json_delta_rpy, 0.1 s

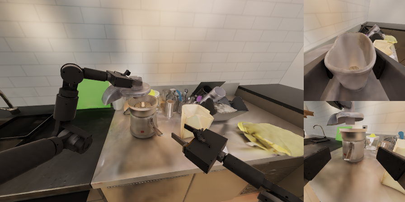R 496 -54 201, 64 76 -9, 77 -64 0, 86. L 676 206 362, 69 -65 -33, -68 -73 -1, 44. Base. Head 11 28. Camera 141 15 544, 86 17 -48, 20 -98 1

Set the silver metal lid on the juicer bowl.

{"left": {"position": {"x": -9.3, "y": -24.5, "z": 0.0}, "rotation": {"roll": -0.1, "pitch": 0.1, "yaw": -0.8}, "grip": 0.00}}
